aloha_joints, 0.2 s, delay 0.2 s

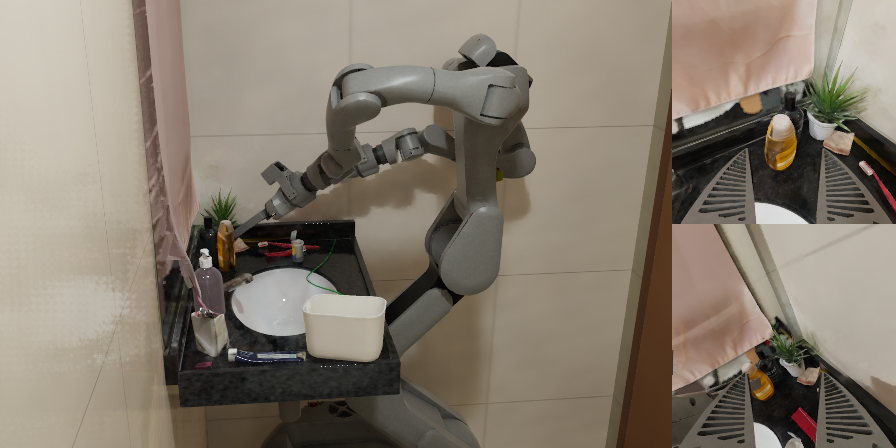R joints -133 0 -5 -162 30 -35 -33, 432 -242 212, 91 -15 -38, -30 -88 -38, 90. L joints -18 10 137 -110 -125 -24 46, 582 -135 131, 69 -37 -62, -47 -88 0, 89. Camera 534 1786 836, -10 -93 -34, -99 10 0
[-0.309, 0.175, 2.383, -1.926, -2.181, -0.417, 0.795, 0.74, -2.325, 0.008, -0.087, -2.825, 0.521, -0.610, -0.569, 0.75]

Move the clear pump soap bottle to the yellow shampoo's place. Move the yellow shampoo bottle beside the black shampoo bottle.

[-0.351, 0.165, 2.400, -1.958, -2.214, -0.447, 0.791, 0.76, -2.323, -0.012, -0.085, -2.823, 0.539, -0.599, -0.587, 0.77]
